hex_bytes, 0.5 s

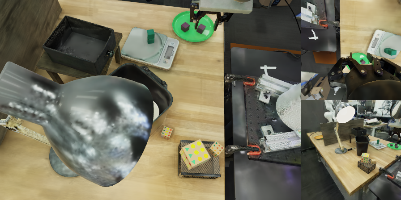R 198 554 558, -1 100 -1, -100 0 8, 60. Camera 691, 1 90 45, 100 -2 0

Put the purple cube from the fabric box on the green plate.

84E7FA7F2800800800522
